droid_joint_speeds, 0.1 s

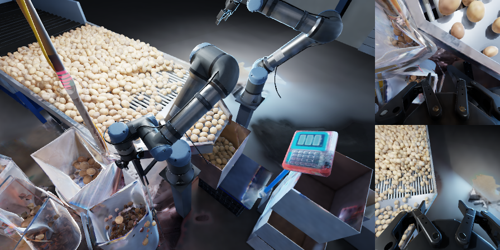R joints -73 -54 -111 -76 82 14, 376 -447 638, 50 1 -87, 1 -100 -1, 87. L joints -14 -51 -156 -62 84 88, 196 529 267, 9 -2 -100, -22 -97 -1, 60. Camera -318 678 1110, 43 -48 -76, -75 -66 -1

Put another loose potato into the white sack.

[0.00, 0.00, 0.00, 0.00, 0.00, 0.00, 0.00, -1.10, 0.01, 0.35, -0.33, 0.19, -0.48, 0.32]
